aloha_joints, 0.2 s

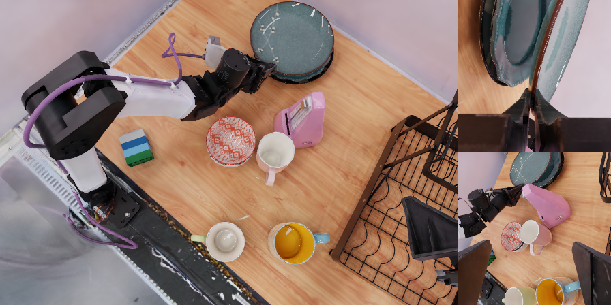R joints 1 68 78 -31 -38 24, 323 -187 358, 73 62 -30, 38 -72 -58, 86. L joints -16 107 53 26 -19 -99, 496 184 99, 89 8 -44, 44 3 90, 4. Camera 132 2 763, 19 17 -97, 65 -76 0
[-0.283, 1.866, 0.930, 0.462, -0.325, -1.727, 0.04, 0.012, 1.186, 1.356, -0.540, -0.670, 0.422, 1.00]

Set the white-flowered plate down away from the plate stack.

[-0.248, 1.774, 0.922, 0.368, -0.305, -1.717, 0.00, 0.012, 1.186, 1.356, -0.540, -0.670, 0.422, 1.00]
